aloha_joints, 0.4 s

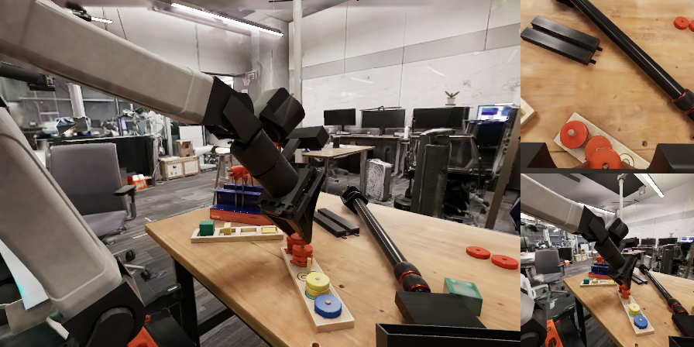R joints -5 69 49 -28 1 -7, 304 -34 75, 66 -7 -74, 0 -100 9, 32. Camera -11 -314 276, 63 75 -21, 76 -64 -3
[-0.086, 1.207, 0.849, -0.484, 0.011, -0.123, 0.44]

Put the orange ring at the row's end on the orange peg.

[-0.083, 1.210, 0.844, -0.460, 0.007, -0.087, 0.00]
